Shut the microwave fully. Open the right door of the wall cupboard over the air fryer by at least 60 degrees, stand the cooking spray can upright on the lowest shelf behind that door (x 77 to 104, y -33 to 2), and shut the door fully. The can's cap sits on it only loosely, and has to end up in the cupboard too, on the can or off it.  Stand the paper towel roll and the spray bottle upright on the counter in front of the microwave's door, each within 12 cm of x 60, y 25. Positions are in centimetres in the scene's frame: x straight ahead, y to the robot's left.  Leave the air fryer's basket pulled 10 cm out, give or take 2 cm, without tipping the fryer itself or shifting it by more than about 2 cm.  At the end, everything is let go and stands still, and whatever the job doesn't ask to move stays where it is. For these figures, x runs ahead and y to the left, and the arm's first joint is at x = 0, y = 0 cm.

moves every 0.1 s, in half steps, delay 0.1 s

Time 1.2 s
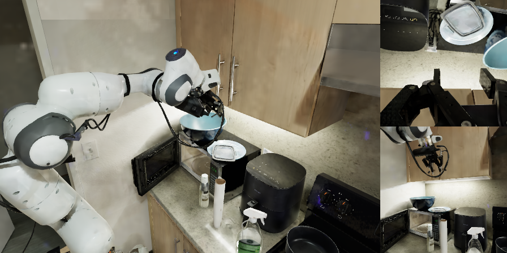C525 R530590482548573550429499570053e415561369

R557370591529514464500
R556368589529514466500
R556366589532514467500
R546404563521510478500
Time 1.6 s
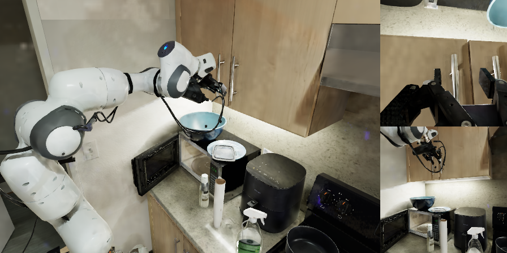C525 R536571496562554556433500574053e418560375

R536442539512506486500
R527470517506506493500
R520480507505504496500
R514484503
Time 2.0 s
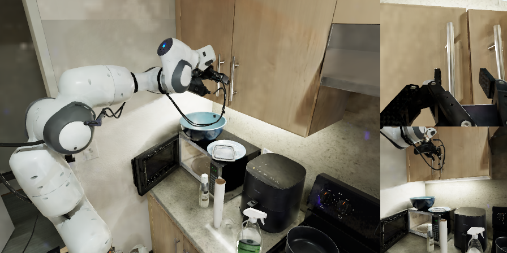C525 R539566501565549558434500575053e421560379

R512486502
R509490501
R505494502
R503498501
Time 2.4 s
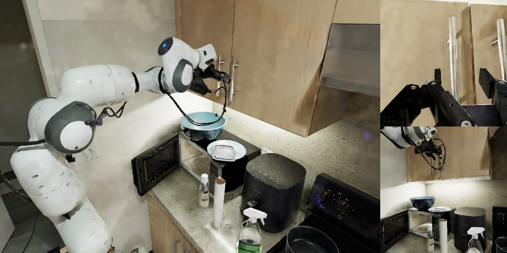C525 R540564501566547558435499576053e421560380

hold
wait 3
R520512516
R537522532
R554532547
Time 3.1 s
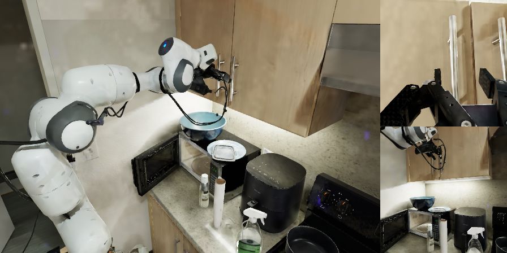C525 R542566503567547558435500576053e424561383

R567538557
R557528550
R545518540
R526506526
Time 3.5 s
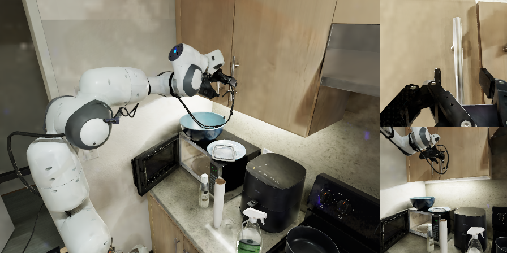C525 R550571509567548558435500576053e429562387

R513498516
R506494508
R502494506
R500496504500500500460
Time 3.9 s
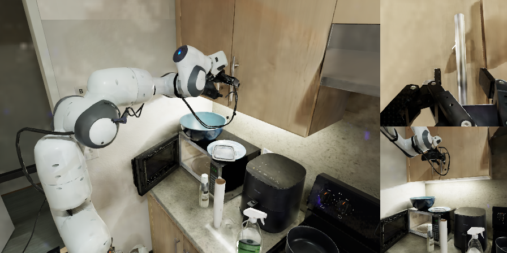C525 R552571510567547558435499576053e432562390

R499500503498500501460
R499500503498500501460
R499500503498500501460
R498502501498500501469
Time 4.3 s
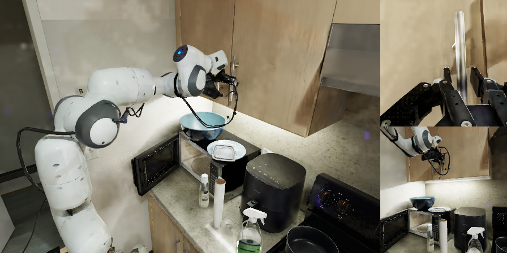C525 R552571511567547558435500576022e432562390

R498502501498500501478
R498502501498500501487
R498502501498500501487
R498502501498500501487
hold
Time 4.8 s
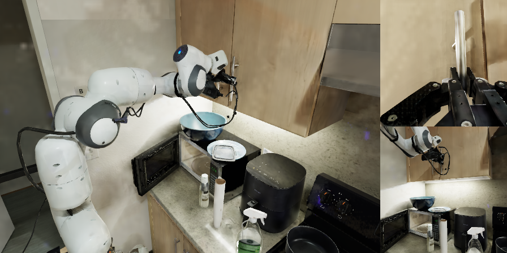C525 R552570511567547558435500576013e433562390

hold
hold
hold
R481502486
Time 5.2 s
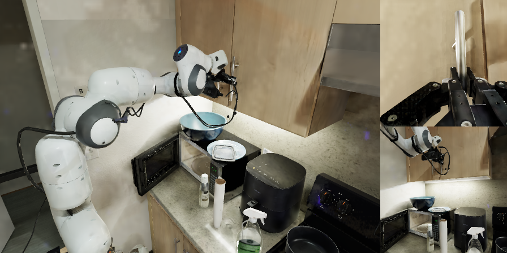C525 R552570510567547557435500576013e431562388

R467502473500496500490
R447502451500492500490
R427502429500488500490
R420502423500488500490
R415502410502488499490
R416502403502488499490
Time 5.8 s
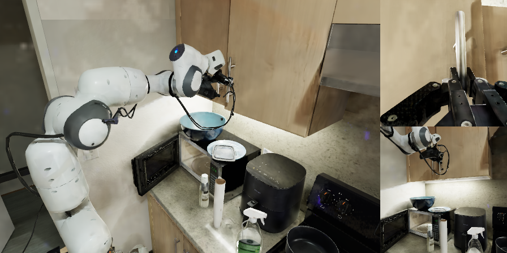C525 R545571504564549559432501573013e426561383

R422502407504488498490
R426502401504488498490
R428502395506486498490
R434500399506488498490
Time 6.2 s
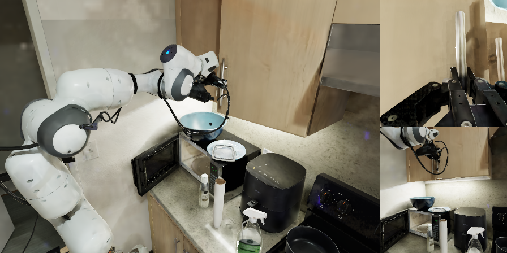C525 R536571493560549563428501569013e417560372

R437500394506488498490
R439500389506488498490
R446500395506488500490
R450500389504486500490
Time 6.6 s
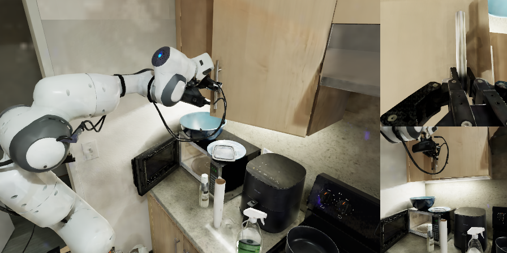C525 R530571483558549565425501566013e411562362

R452500384504486500490
R459500391506488500490
R464500387506488500490
R467500384508488499490
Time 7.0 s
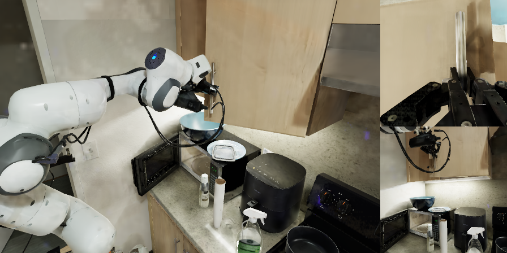C525 R524571470554550568422501562013e406566350

R473500392508488499490
R477500388508488499490
R481500387508486499490
R485500396507488497490
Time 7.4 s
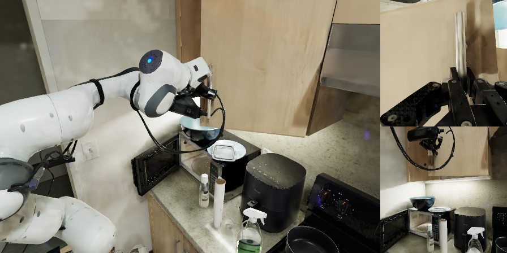C525 R521571457550551570418501558013e402571339

R490500392509488496490
R496500391509488496490
R497500399510488498490
R503500397510488498490
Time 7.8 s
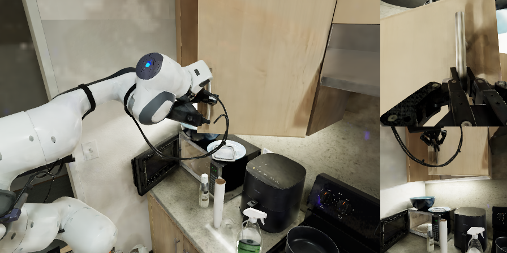C525 R520571443547551572416501554013e399577331

R507500397509486496490
R509500407507488497490
R514500408507488497490
R517500411506486498490
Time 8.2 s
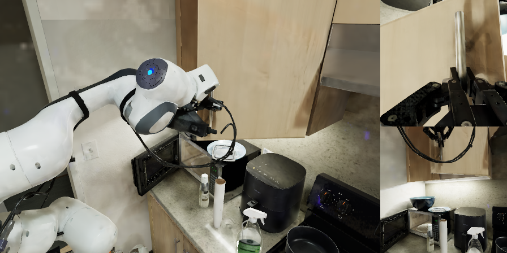C525 R521570429543550575413500550013e398582324

R518500417506486498490
R512500441506490498490
R512500452506490498490
R512502460506492498490
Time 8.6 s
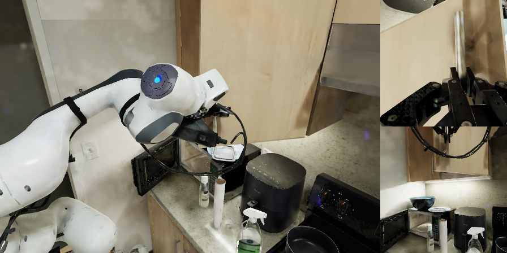C525 R523570418540549577412500547013e398586320

R511502463506490498490
R511502463506492498490
R510502466505492496490
R509502468503494497490
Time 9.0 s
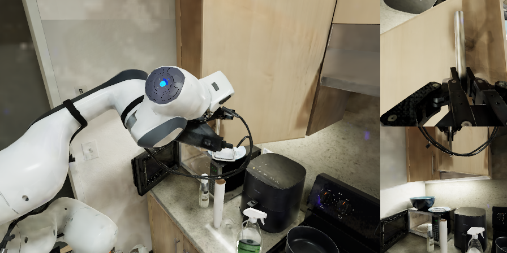C525 R525570414538549578410499544013e399587319

R508502473503494497490
R508502473504494498490
R506502474506492498490
R506502478506494498490
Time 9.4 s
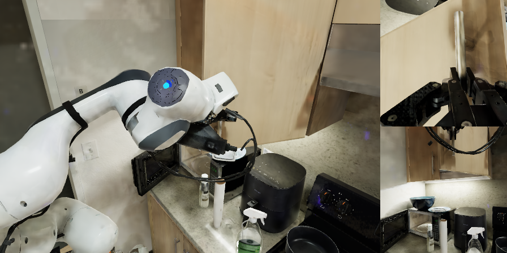C525 R526570411538549578410499544013e399587318

R504502483506494498490
R502502488505494496490
R501502491503496497490
R500502494503496497490
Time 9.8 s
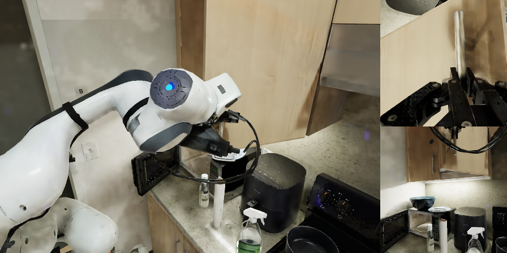C525 R526570410537549579410499543013e400588318

R500502494505496496490
R500502494503496497490
R498502496504496498490
hold
R495502504
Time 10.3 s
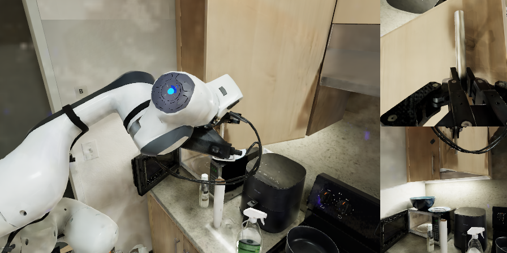C525 R527570408537548580409500542013e400589317

R495502504
R494502507
R494502507
R494502507
R494502507500498500520
R494502507500498500520
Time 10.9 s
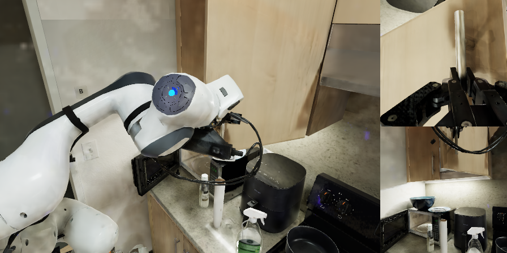C525 R527570408537548580409500542013e400589316

R494502507500498500520
R499500503500500500511
hold
R504498500
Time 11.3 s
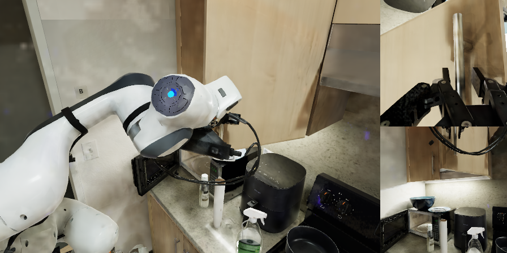C525 R525571409536547580409500541034e400590316

R506498500
R506498498
R506498498
R506498498
R506498498
R506498498
R494484474
R482472451
R468460429500504500500
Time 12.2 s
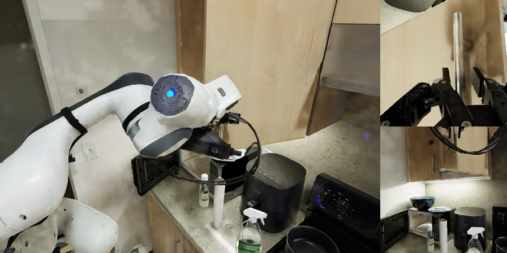C525 R525569408536547580409500541033e399590316

R467466436
R445482460497512503500
R425500486495522504500
R412514502494528507500
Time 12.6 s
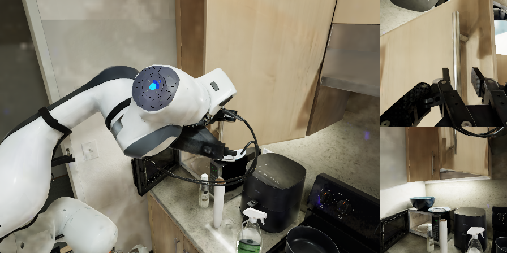C525 R520564400539547579410501544033e392592317

R407532515492534508500
R410544522493538509500
R412550528495540509500
R427556539498540505504
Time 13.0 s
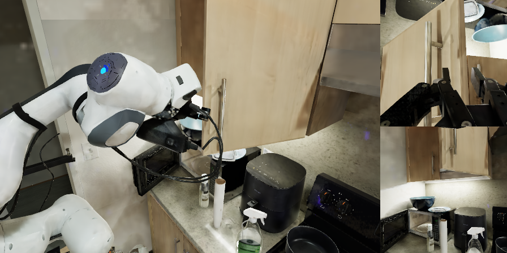C525 R506567404548553569418500557033e378595324

R441562546499538503500
R450568551499536503500
R465556536501528502500
R479556539503524501506
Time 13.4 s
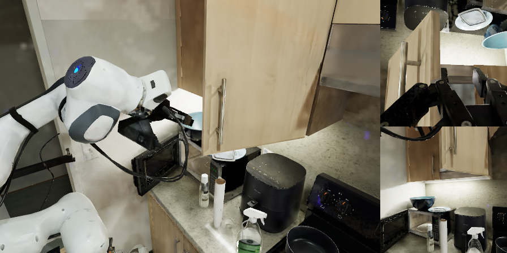C525 R497575413557557559428501569037e366599331

R488556544506522500506
R493564555506520500500
R494552544506518500500
R495554545504518500507
